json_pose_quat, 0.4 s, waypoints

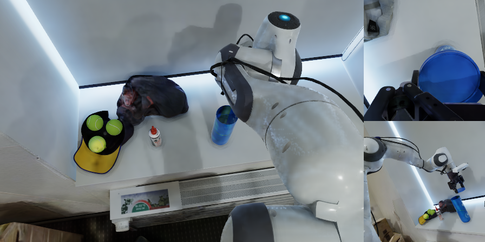R 626 -67 245, 1 2 -100, -98 17 -1, 78. Camera 178 139 985, 45 0 -89, -1 -100 -1
{"arm": {"position": [0.626, -0.067, 0.245], "rotation": [0.009, -0.643, 0.766, 0.003], "gripper": 0.078}}

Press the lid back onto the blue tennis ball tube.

{"arm": {"position": [0.598, -0.014, 0.224], "rotation": [0.000, -0.642, 0.767, 0.001], "gripper": 0.038}}
